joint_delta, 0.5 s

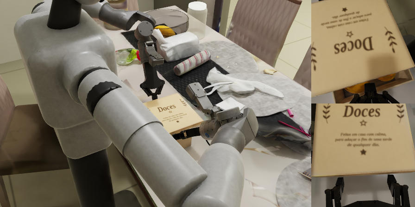R joints 41 77 -65 -117 37 16 49, 284 -133 141, -1 71 -70, 100 -2 -4, 72. L joints -79 63 99 -117 -43 24 -49, 281 64 143, -17 -63 -76, -98 20 5, 0. Camera -147 -702 830, 38 68 -63, 87 -49 0

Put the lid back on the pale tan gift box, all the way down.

R489435484536499479506501 L500536509479494507491500
